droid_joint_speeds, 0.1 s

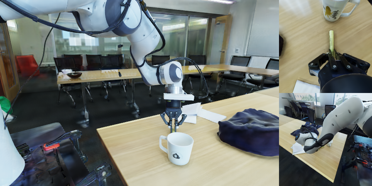R joints 9 75 1 -58 -17 112 -31, 654 48 15, -29 -31 -91, -74 67 1, 16. Camera 85 -397 416, 60 75 -28, 78 -62 0

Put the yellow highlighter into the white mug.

[-0.32, -0.99, 0.20, -1.27, 0.08, 0.75, -0.42, 1.00]
